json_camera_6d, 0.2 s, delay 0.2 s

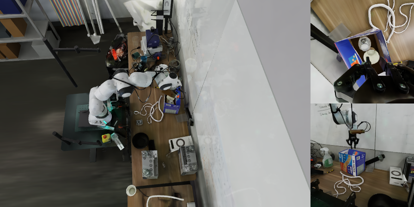R 153 -88 2016, 1 43 90, -88 -42 21, 33. Camera 2053, -1 -45 -89
{"arm": {"position": [0.153, -0.088, 2.016], "rotation": [-0.466, 0.799, -0.381, -0.885, -0.416, 0.209], "gripper": 0.033}}

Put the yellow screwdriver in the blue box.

{"arm": {"position": [0.053, -0.171, 2.054], "rotation": [-0.923, 0.356, -0.144, -0.383, -0.820, 0.425], "gripper": 0.034}}
